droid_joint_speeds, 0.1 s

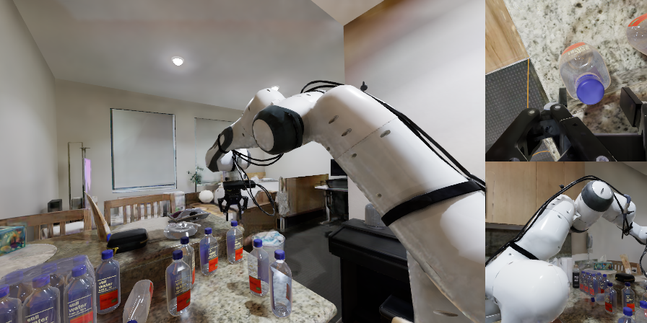R joints 14 36 -37 -84 23 113 3, 676 -178 196, -1 0 -100, 48 88 0, 56. Camera 26 404 455, 71 -71 0, -71 -71 -3

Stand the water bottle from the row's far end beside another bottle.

[-0.01, 0.03, 0.01, -0.03, 0.02, 0.06, -0.02, 0.37]
